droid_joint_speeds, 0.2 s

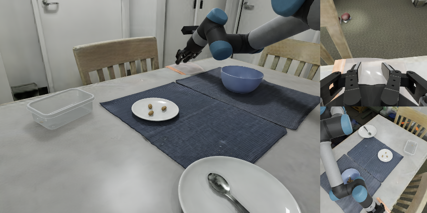R joints -207 -20 49 -156 -77 -17, 948 -276 25, 63 -6 -78, -10 -99 0, 40. Camera 240 514 319, 65 -61 -46, -66 -75 5

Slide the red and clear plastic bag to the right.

[-0.35, 0.40, -0.68, -0.01, 0.03, 0.10, 0.53]
